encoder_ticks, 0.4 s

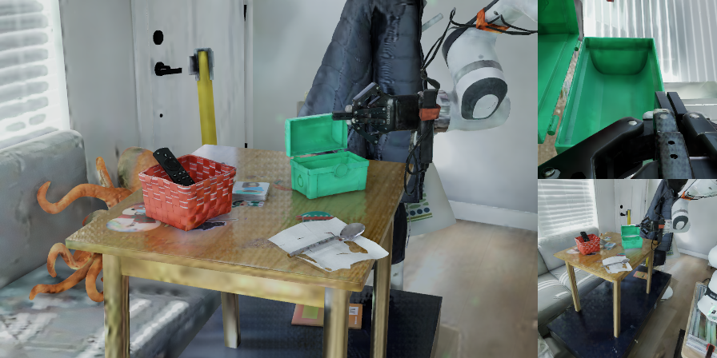R joints -41 -5 5 -143 113 110 -49, 570 -160 139, 92 40 -1, 2 -3 100, 4. Camera 300 1217 486, 27 -90 -33, -96 -29 0
1581,1988,2107,421,3339,3304,1488,4

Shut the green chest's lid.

1577,1982,2097,356,3379,3220,1238,0
